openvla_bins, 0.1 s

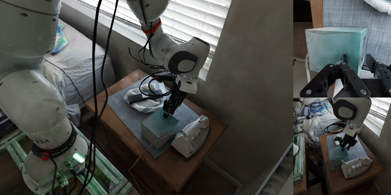R 102 73 831, -27 80 54, 67 -25 70, 42. Camera 792, 0 -66 -76

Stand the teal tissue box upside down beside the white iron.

129 127 128 128 128 128 124
